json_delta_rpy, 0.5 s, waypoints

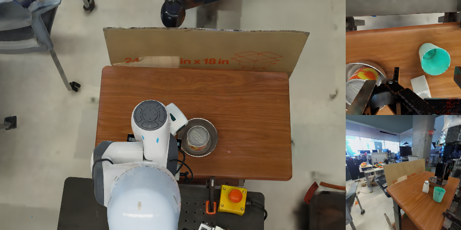R 419 59 105, -1 1 -100, -2 100 1, 77. Camera 185 -20 1291, 28 3 -96, 12 -99 0

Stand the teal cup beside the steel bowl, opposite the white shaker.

{"arm": {"position": {"x": -3.5, "y": 19.2, "z": -10.6}, "rotation": {"roll": -0.8, "pitch": -0.3, "yaw": -0.9}, "grip": 0.88}}
